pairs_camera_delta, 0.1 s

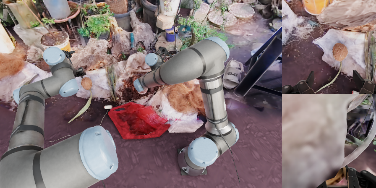R 161 -249 1244, 33 -14 93, 77 62 -18, 43. L -384 -85 928, -14 21 97, 93 -32 20, 87. Camera 942, -1 -56 -83

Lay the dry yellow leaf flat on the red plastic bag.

R: position x=+18 y=+11 z=-42 rotation rx=+4.4 ry=+1.3 rz=-1.5 grip=-40 | L: position x=+0 y=+0 z=+0
